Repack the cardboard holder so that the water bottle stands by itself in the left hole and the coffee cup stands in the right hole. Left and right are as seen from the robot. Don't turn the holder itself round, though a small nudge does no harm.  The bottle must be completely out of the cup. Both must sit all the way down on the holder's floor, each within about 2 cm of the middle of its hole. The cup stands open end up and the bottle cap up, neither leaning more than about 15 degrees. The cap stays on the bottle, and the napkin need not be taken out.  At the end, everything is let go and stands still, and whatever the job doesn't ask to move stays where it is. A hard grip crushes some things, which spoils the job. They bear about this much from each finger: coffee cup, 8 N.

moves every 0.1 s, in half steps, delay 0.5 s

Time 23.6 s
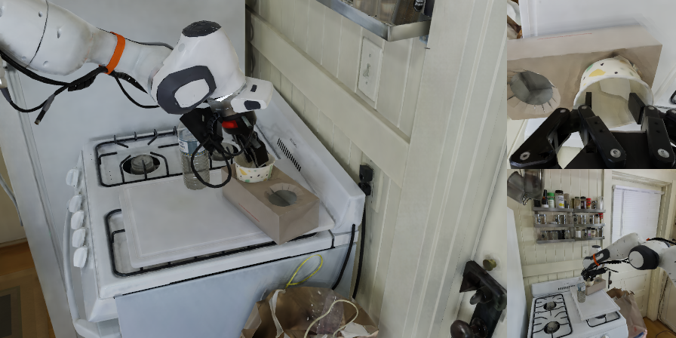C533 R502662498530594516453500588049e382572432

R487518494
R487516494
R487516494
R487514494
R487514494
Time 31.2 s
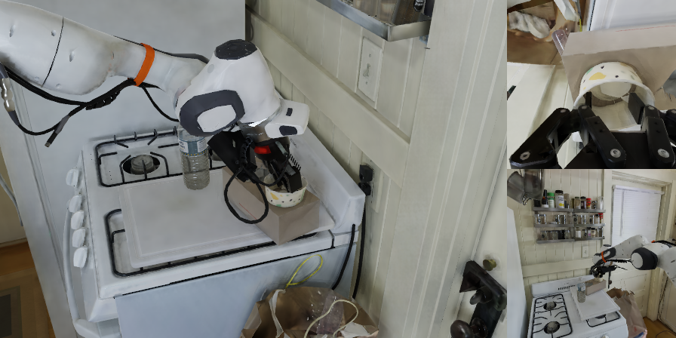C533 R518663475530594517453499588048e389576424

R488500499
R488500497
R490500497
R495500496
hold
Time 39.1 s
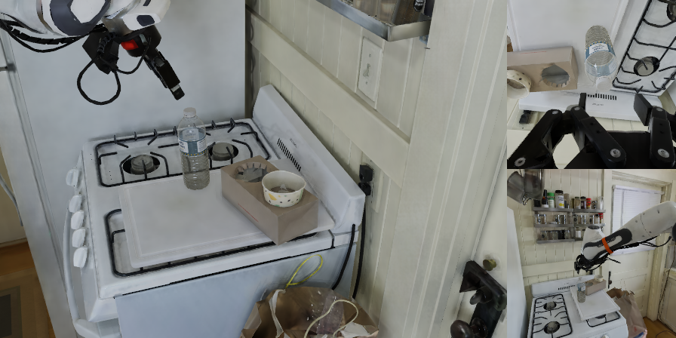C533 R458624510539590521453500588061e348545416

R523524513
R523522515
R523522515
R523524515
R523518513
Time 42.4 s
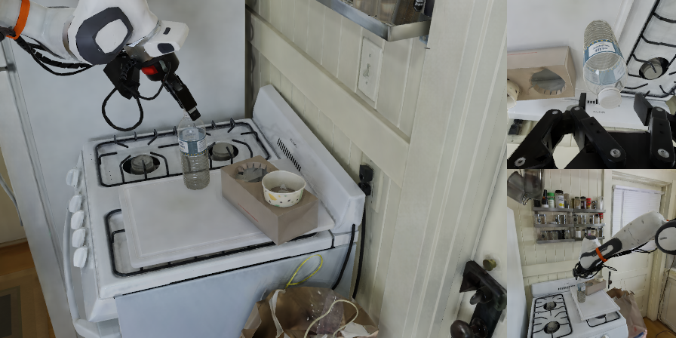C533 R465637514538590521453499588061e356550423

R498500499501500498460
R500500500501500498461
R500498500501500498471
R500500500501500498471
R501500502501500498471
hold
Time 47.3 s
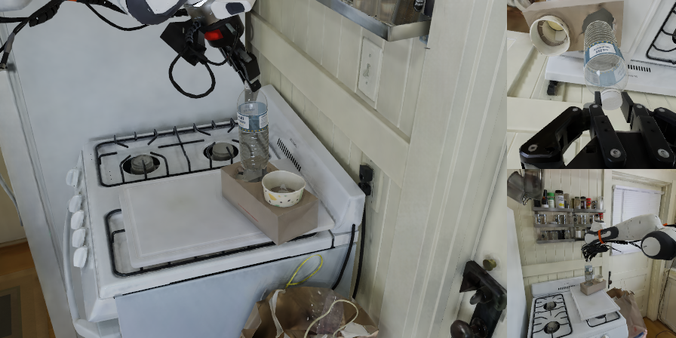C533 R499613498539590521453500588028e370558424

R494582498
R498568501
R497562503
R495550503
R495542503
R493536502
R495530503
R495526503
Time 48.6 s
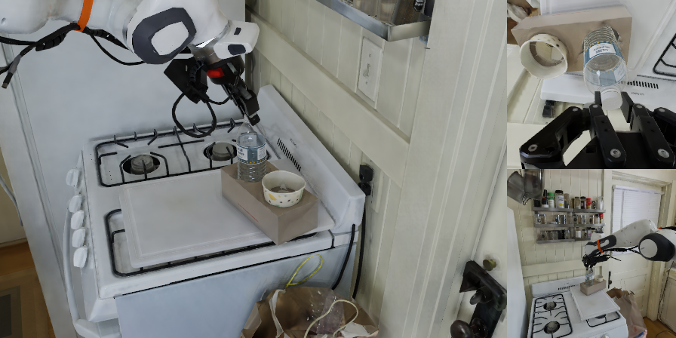C533 R498633497537591520453500589028e372559426

R495510503
R495506503
R495502503
R495502503
R495502503
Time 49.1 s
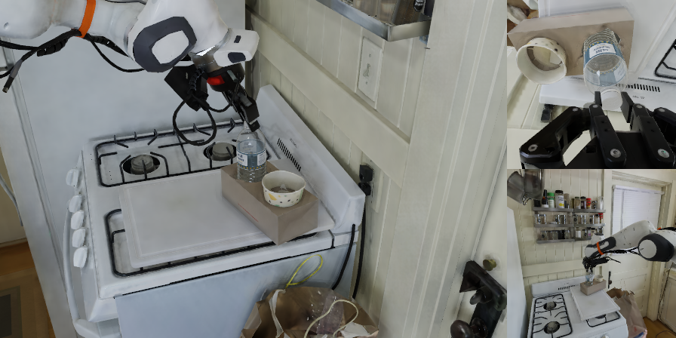C533 R498636497537591520453500589028e372560426

R493502502
R492500500
R490502497
R490502497
R490502497
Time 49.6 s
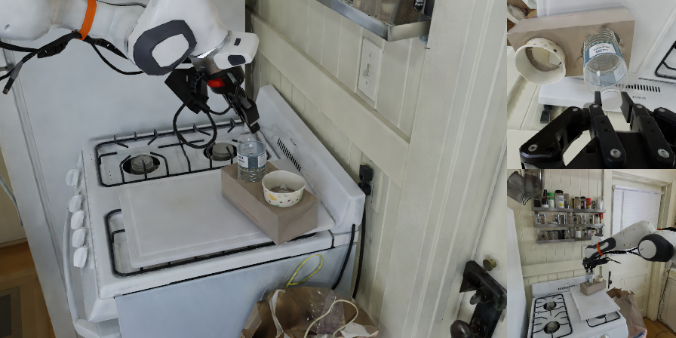C533 R499637498538590521453500588028e372560426

R492500498
R494502500
R498502499
R498502499
hold
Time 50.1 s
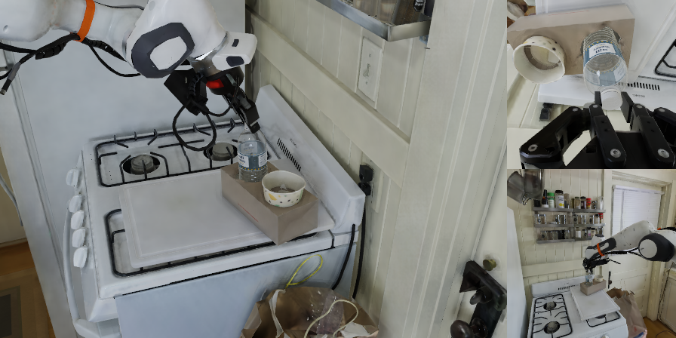C533 R498637498539589521453500588028e372560426

hold
R500502500499502502534
R500502500499502502534
R484466491499502502534
R469430483499502502525
R454398472499502502516
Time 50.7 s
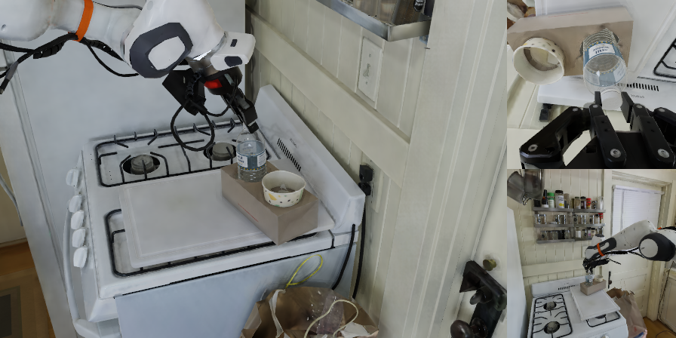C533 R498637498539589521453499588028e371559426

R444378463498502501507
R453410466
R470450473
R487490480
R498512485494504500500
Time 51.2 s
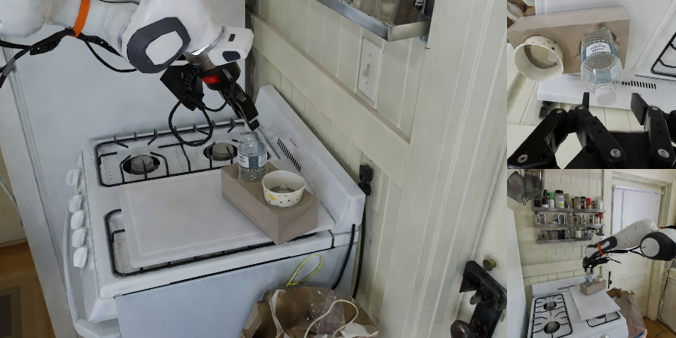C533 R496630498539589522453499588061e369557424

R505516489494504500500
R507508490494504498500
R508502494
R509500498
R506500502
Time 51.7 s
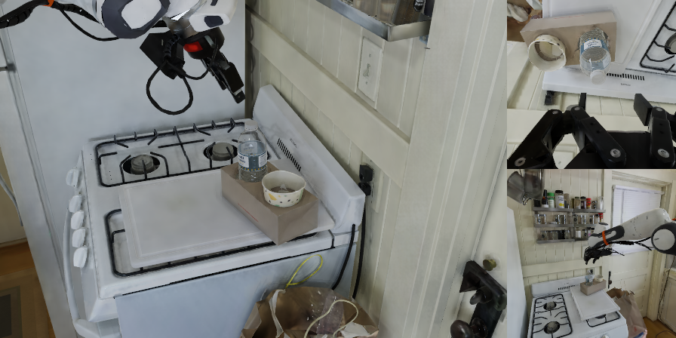C533 R489617495538589524452497588061e362551419

R505500504
R505500504
R505500504
R505500504
R505498504
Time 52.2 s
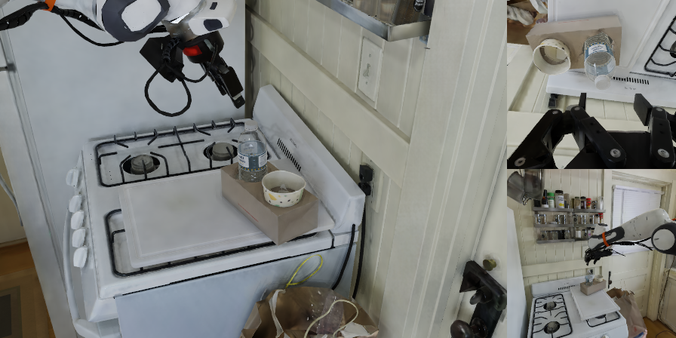C533 R489619493539590521453500588061e362551419

R505498504
R506498502
R504498501
hold
hold
hold
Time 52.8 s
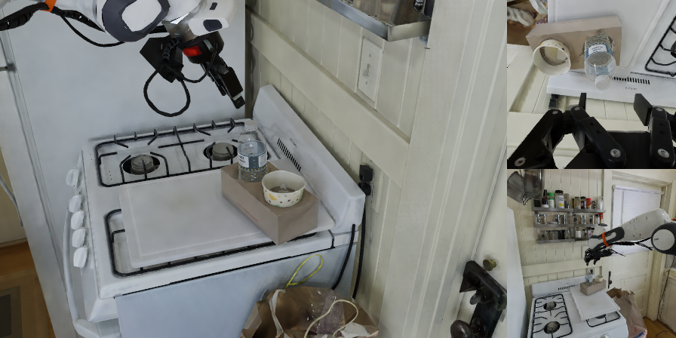C533 R489619493539590520454500589061e362551419

hold
hold
hold
hold
hold
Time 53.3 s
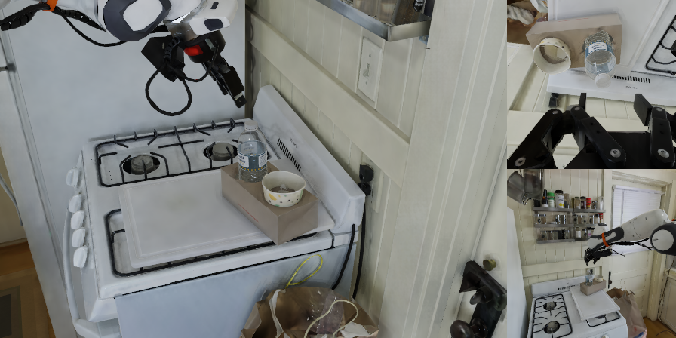C533 R490619494539590520454500589061e362551420

hold
hold
hold
hold
hold
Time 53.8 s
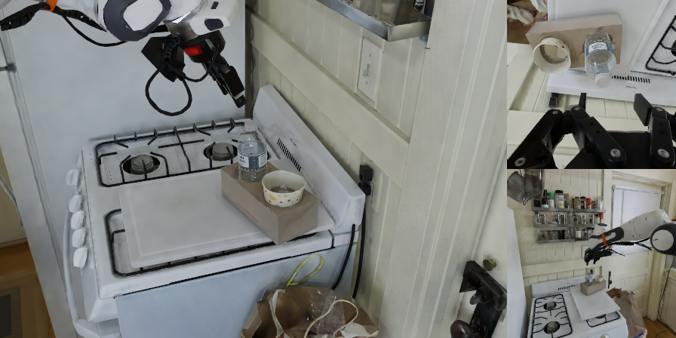C533 R490619494539590520454500589061e362551420

hold
hold
hold
hold
hold
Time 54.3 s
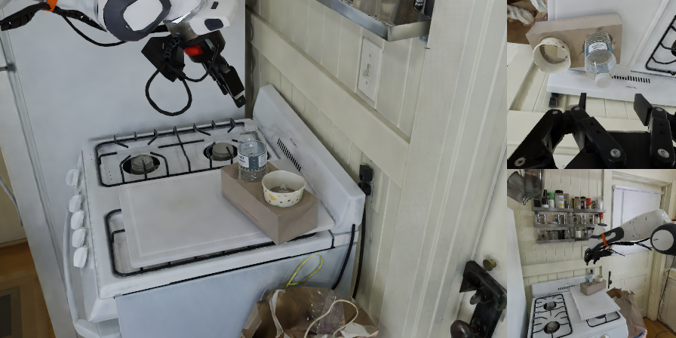C533 R490619494539590520454500589061e362551420

done
